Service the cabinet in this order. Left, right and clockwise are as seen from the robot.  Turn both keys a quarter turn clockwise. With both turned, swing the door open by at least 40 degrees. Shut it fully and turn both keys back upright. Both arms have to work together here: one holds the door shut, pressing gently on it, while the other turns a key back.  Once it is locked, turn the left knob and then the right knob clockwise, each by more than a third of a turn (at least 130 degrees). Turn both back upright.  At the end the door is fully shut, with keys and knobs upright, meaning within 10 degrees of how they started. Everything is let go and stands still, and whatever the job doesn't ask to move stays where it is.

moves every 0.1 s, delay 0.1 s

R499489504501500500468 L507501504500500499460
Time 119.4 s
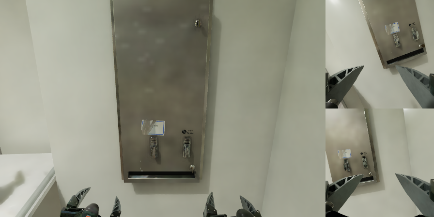C517 R544604380506488599599513496079e556656243 L455605385509495599594535494079e447655245

R497479508502499499468 L513502507500500498460
R496468511503499499481 L520503510499500498467
R495464513503499499500 L522503511499500497486
R494461514504498499500 L524502512499501497495
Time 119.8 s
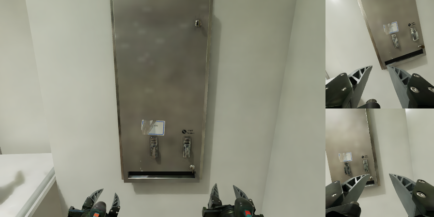C517 R543596383505486599599512497048e556655249 L460606388508495600594532494035e450655247

R497474509503499499500 L515502508
R497474508503499499500 L514501508500500498500
R496471511503499499500 L517502510500500498500
R495462513504499499500 L524503512499501497500
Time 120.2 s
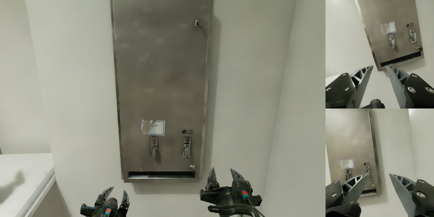C517 R542585387503482598599510499048e555651258 L467607391508496600595529493032e454654251

R496475508 L514501507
R496474508503499499500 L515501507500500498500
R496471511502498499500 L517502510500500498500
R495462513503498499500 L524503512499501497500
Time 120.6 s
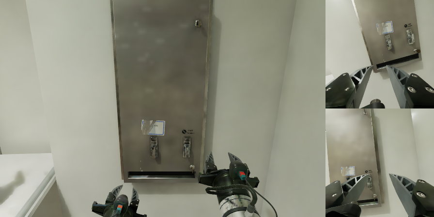C517 R540575391501479598600509501048e554647266 L474608395508496600596526493032e459654253

R497473508503499499500 L514501508
R496474508503499499500 L515501508
R496471511503499499500 L518502510500500498500
R495462513503499499500 L525503512499501497500
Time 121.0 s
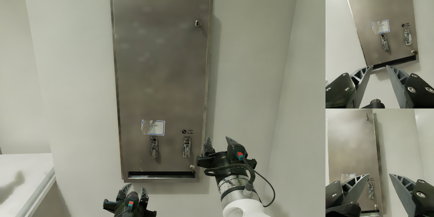C517 R539564395499476597600507503048e554642274 L480609398508496600597523493032e463652256

R496475507 L515502507
R496473507503499499500 L514501507500500498500
R495470511503499499500 L517502510500499497500
R496462513504499498500 L524503512499500497500
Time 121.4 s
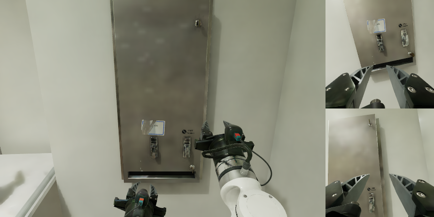C517 R537554399497473596600505504048e554635281 L487610402508497600598519493032e468651259

R497474507503499499500 L515501507
R497474507502499499500 L515501507500501499500
R496470511502499499500 L518502510500500498500
R496462512504498499500 L523503512499500497500
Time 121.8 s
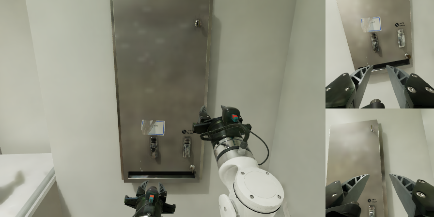C517 R536543403496470595600503506048e554628287 L493610405508497600598516492032e473649262

R497474507503499499500 L515501507
R498475507502500499500 L515501508499501499500e500495509
R497470511503499499500 L518502510499500498500e500493511
R495462512504498498500 L523502512500500498500
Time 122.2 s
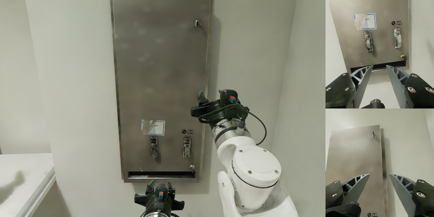C517 R534532407494467594600502507048e554620292 L500611409508498600599513492032e476647265

R497475507 L515501507
R499474506502500499500 L516502507499501498500
R497470510503499499500 L518502510
R496462512504499499500 L523502512499501497500e504490513
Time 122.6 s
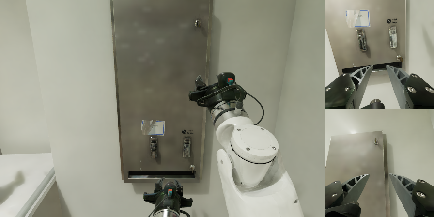C517 R532522411491464593600500509048e554611297 L507612413508499600599510492032e478644268

R498475507 L515501507e497494511
R498474506502499499500 L515500507500500499500
R495469510502498499500 L518501510500500498500
R496462512503499499500 L524503512499501497500
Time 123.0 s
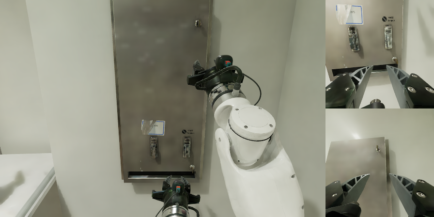C517 R531512416489462592599498511048e554601299 L513613416508499600599507492032e480641272

R498473505 L514501507e499492511
R497475505502499499500 L512502507500500499500e496492511
R495474508502499499500 L514501509500500500500
R497473508503499499500 L517502508499500499500
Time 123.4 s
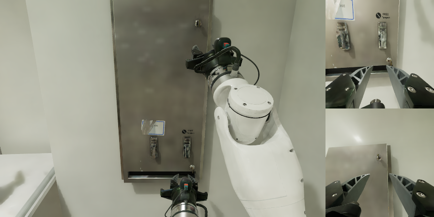C517 R530501419488459590599496512048e554590301 L519614420508499600600504492032e481637276

R496475505503499499500 L514500506500500498500
R498482504 L510501505e498492509
R497485503 L507502505e494493510
R497487502501499499500 L507499504500500500500
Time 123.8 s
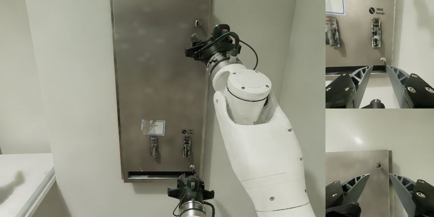C517 R529493422487457589599495512048e553581301 L525615422508500600600501492032e483633278

R497490502 L506499503
R499491502 L506500502
R499492502501500500500 L505500503
R498491501 L505501503e494495507
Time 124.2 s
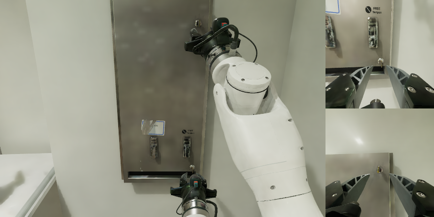C517 R529490423486456589599494512048e553576300 L527615423509500600600501491032e483631280

R497493502 L504500502e493495508
R498495501 L502499501
R498497500
hold
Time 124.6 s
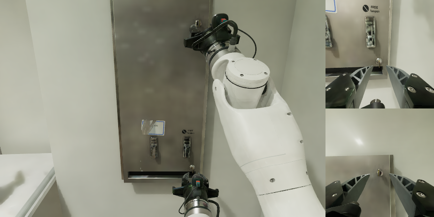C517 R528488424486456589599494512048e552573300 L528615424509500600600501491032e482630282

hold
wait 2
R497498505 L499498505500500499500
R496497509 L499497508
R497497506 L499498506
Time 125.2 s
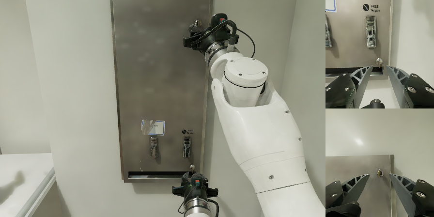C517 R528487425486456588599494513048e552570299 L528615425508500600600500492032e482629283

R498495504 L502499506
R498495505 L502500507e496491508
R499496504 L502499506e495492508
R498495502 L501498506501500501491
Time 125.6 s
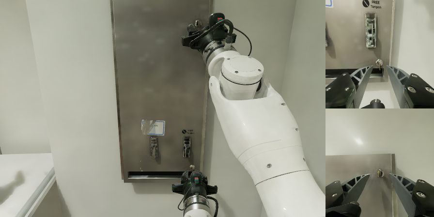C517 R527487428486456589599494513048e551564297 L528615427509500600600499491032e482626285

R499495503 L502499507500501501491
R499497502 L501500504499501500496
R499496499500499499471 L501498503500500500486
R499496499501499500471 L502500504500500500486
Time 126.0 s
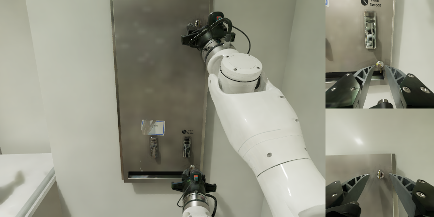C517 R526486429485456588599494513042e550557295 L528614430509500600600500491021e481624287

R501500501500500500483 L502500503500500500492
R500499501e499491495
R500498500e499494497
hold
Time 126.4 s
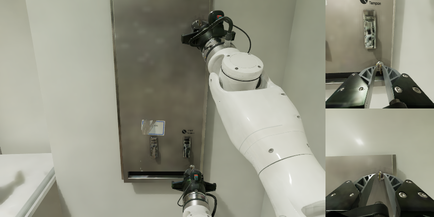C517 R527485429485455588599494513020e549554293 L528614431509500600600500491010e482622288

hold
hold
R499500501500500500495 L501499499500500500495
R499500500500500500495 L501499499500500500495
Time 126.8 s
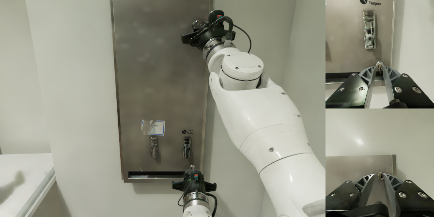C517 R527485429485456588599493513019e549554293 L528614430509500600600500491008e482622288

R499499500500500500495 L501499499500500500495
R500499501500500500495
R500500501500500500495
R500500501500500500495
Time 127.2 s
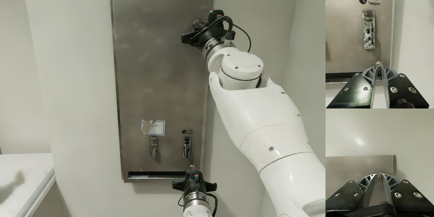C517 R526485429485455588599493513012e549553293 L528614430509500600600500491003e482622288

R499500501500500500495 L500499499500500500508
R499500501500500500495
R499500501496489521500 L500499500503500524500
R498500501493478542500 L500499500505500547500
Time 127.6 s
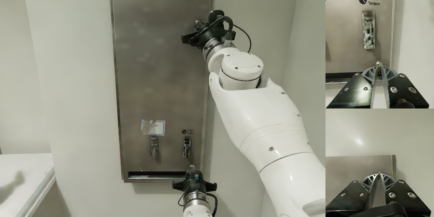C517 R527485429485455588599500516004e549553293 L528614430509500600599506491003e481622288

R499500501492475549500 L500499500505500557500
R500500501492476549500 L500499500505500557500
R500500501491476549508 L500499500506500557500
R501501501491475549500 L500499500506501558500
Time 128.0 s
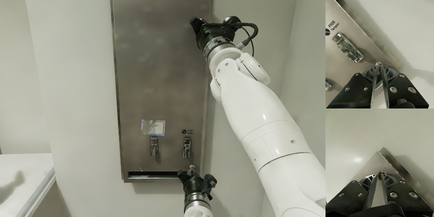C517 R526485429485455588563564544006e550553293 L529614430508501600566575494003e474617293

R501501502491475549500 L500499500505501558500
R502502502491476549500 L500498500505500558500
R502502502492479543508 L500497500504500534500
R502503503492481538500 L500497500502500510500
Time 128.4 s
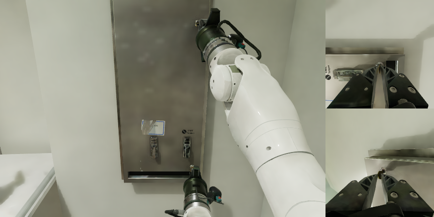C517 R526484428485454588488589544006e550554293 L528614430509501600495600499002e468608297

R501503502494486528500
R500502502495490520500
R500502502497495510500
R500502502
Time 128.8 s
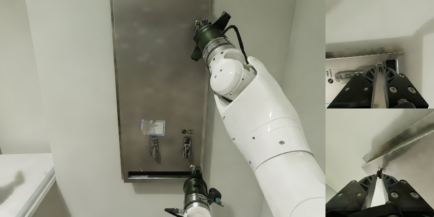C517 R526484428485455588449579532008e550554293 L528614430509501600490600500003e468607298

R500503502
R500503502
R500503502
R500503502
R500503502
R500503502
R501504500502503502517 L500500500500500495500
R501504499504505504517 L499500501500500491500
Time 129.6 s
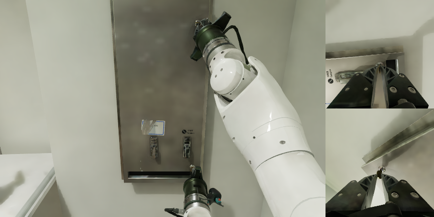C517 R526484428486454588447578533010e548555293 L528614430509501600491600500002e468607298

R497509496503504503510 L499500501500500493500
R495511494501502501500 L500500500500500498507
R499511489500500500500
R498514486498497498500
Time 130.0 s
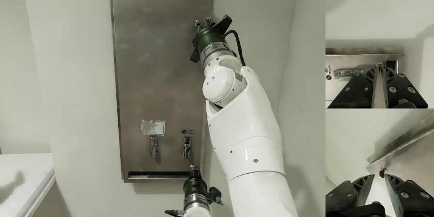C517 R527485425492450586446575538023e537565294 L528614430509500600498600500002e468608297

R507516487499502492500
R514518490501506487500
R518521493502507486495e503535507 L499500493500503500500
R520522495502508486495e509536509 L497500486500506500500
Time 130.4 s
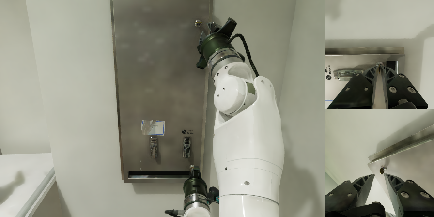C517 R529488419487450586458581541023e530575294 L528614430509500600498600500002e466609297

R524528499501509485494 L495500475500511500500
R525528500501509485494 L493500468500514500500
R521531498501506490494 L491500466500514500500
R521538500500503496494e512538502 L489500466500514499500e447509483
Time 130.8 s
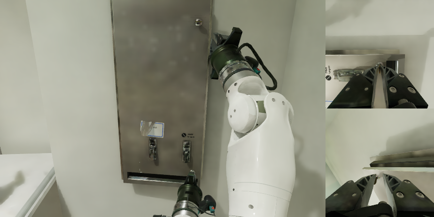C517 R535495416486449585480586548015e533587296 L526614420525501597498600500002e448611296

R516535502499502498495e514535502 L490500473500511499500e459507484
R517534505498502499495 L487500473500512499500
R515528504498502500495 L484500470500514500500
R508521502499501500495 L485499473500512500500
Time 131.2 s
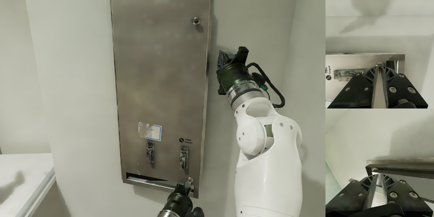C517 R540506416486449585483586548003e536598296 L522614408543500590498600501002e430612289

R504512501e514515501 L483499474500512499500
R501505501e517512503 L479499472500514499500
R508506503 L481500476500511500500
R509506503499501500507 L481499480500510500500
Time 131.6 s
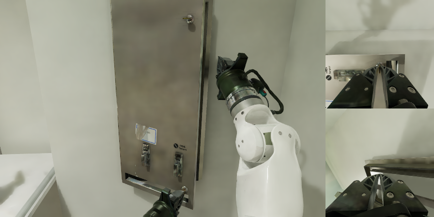C517 R540509416486449585483586548000e539602296 L515614397559500581498600501002e415610280

R503503501 L481499481500511499500
R502502501e512505502 L481499483500509499500
R502501501e514505503 L484499487500507500500
R506503502 L487499490500506500500
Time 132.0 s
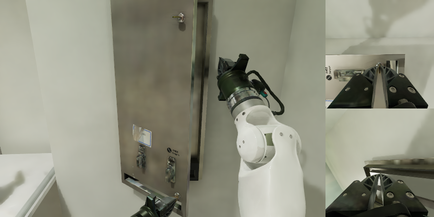C517 R541510416486449585483586548000e541603297 L508614390570500571498600502002e407607274

R502502501 L489500493499505499500
R497500500 L491500495499504499500
R497500500e512504502 L493499497
Re513504502 L494499497500502500500
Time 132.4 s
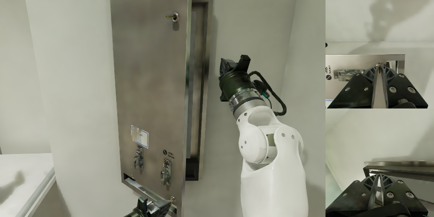C517 R541510416486450585483586548000e543604297 L505614386575500566499600501002e404606271

R504502501 L493500496500502500500
L492499496500503500500
R497499500 L493499497
R498499499 L495499499
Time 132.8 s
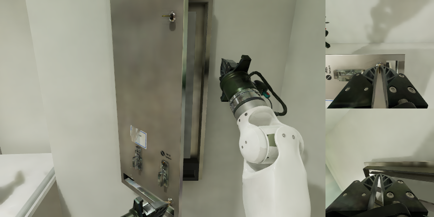C517 R542511416486450585483586548000e546604297 L503614385577500563499600501002e403605269

Re507502501 L497499500
Re507502501 L498499500
L498499501
L498499501
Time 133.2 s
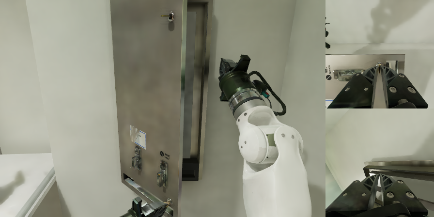C517 R542510416486450585483586548000e547605298 L502614384578500563498600501002e403605269

hold
hold
L506500507500497500500
L514500512500493500500
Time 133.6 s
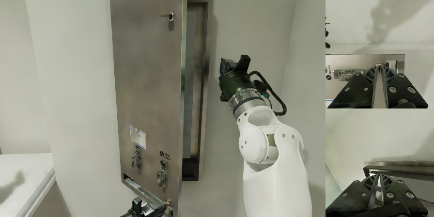C517 R542510416486450585483586548000e547605298 L503614384577500564498600501002e404605270

L521500520500488500500
L524499524500485500500
L518499517500490500500
Re507501501 L516500518500490500500
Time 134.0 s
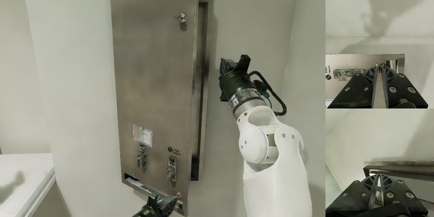C517 R542510416486450585483586548000e548605298 L511614392566501575498600501002e410608276

Re508502501 L520500525501487500500
R503501501 L519500524500488500500
L517500525500488500500
L518500529500486500500
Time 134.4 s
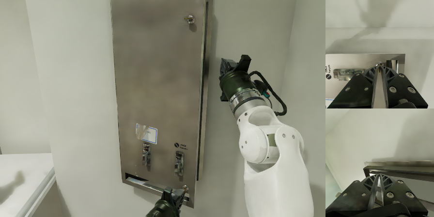C517 R542510416486450585483586548000e549605298 L517614401552500585499600500002e420611283

L515500526500488500500
L514500527500488501500
L515500531500486501500
L512499525500489500500e542504513
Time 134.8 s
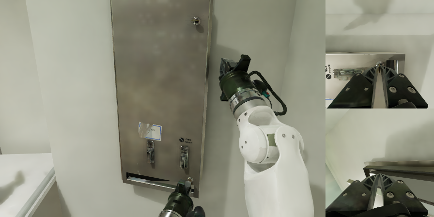C517 R542510416486450585483586548000e549605298 L523614412535500594499600500002e435613291

R488506507501501499500 L509500525501489501500e543502510
R478511513501502498500e500500500 L510500530501487500500
R469517517500501497500e498498500 L508500526500489500500
R471516517501501497500 L505500519500493500500
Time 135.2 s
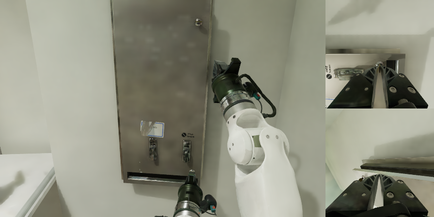C517 R536513419487449585485586549000e549605298 L527614423518500598499600500002e454613296

R474513515501501498500 L504500514500495501500
R471512514501501497500 L503500511500496501500
R470512515502501497500 L502500508500497500500
R472513515501501498500 L502500506500498500500
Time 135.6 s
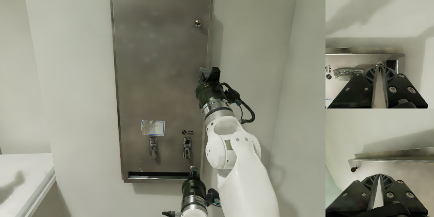C517 R526519426487448584490585551000e547603298 L528614429511500599499600500002e465611297

R484515516 L502500504
R494514515 L502500502500499500500
R500512513 L502500501
R504510509
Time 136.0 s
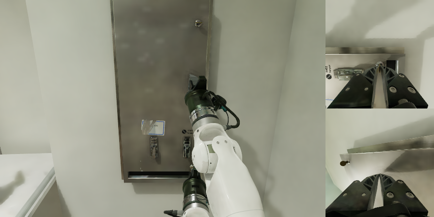C517 R520526432487447584491585552000e545599299 L528614430509500600499600500002e468610297

R505508505 L502500500
R504506503 L502500500
R503506502 L502500500
R503507502e507502501 L502500500
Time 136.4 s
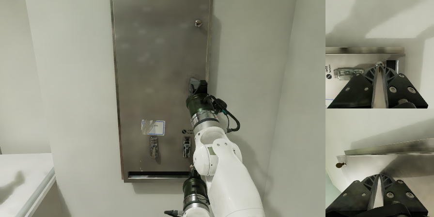C517 R522529434487447584492585552000e546598299 L528614430509500600499600500002e469610297

R504508503e508502501 L502500500
R507508504 L502500500
R507509504 L502500500
R507511505 L502500500
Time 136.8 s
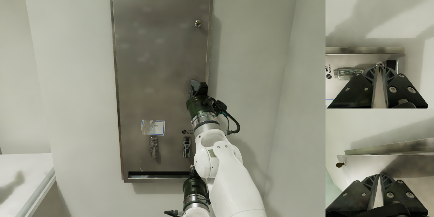C517 R522530434486446583491584553000e548598299 L528614430509500600499600500002e469610297

R506510505 L502500500
R505509505 L502500500
R505509505 L502500500
R505509505 L502500500
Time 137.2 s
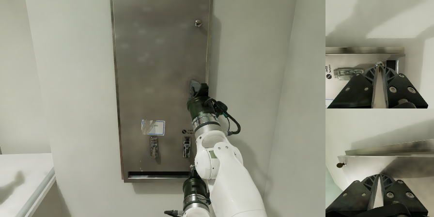C517 R522530434486445583491584554000e548598299 L528614430509500600499600500002e469611296

R505509505 L502500500
R504509505 L502500500
R504509505 L502500500
R505509505 L502500500
R505509505 L502500500
R504509505 L502500500498500477500
R504509505 L502500500496500453500
R505509505 L501500500495500444500
R505509505 L501500500495500443500
R504509505 L501500500495500443500
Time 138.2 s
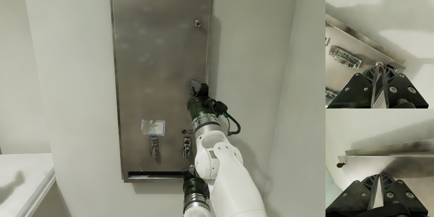C517 R522530434486445583491584554000e548598299 L528615431508500600558581495003e474617293

R504509505 L501500500495500443500
R505509505 L500499500495500443500
R505509505 L500499499495500443500
R504509505 L500499499498500466500
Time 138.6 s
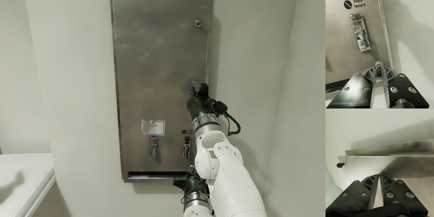C517 R522530434486445583491584554000e548598299 L528615431509501600599512491003e482622288

R504509505 L500499499500500491500
R505509505
R505509505 L501498499
R504509505 L501498499
R504509505
R505509505
R505509505
R504507498498501500490 L501498498501500500514
R503506491 L500498496501500500512
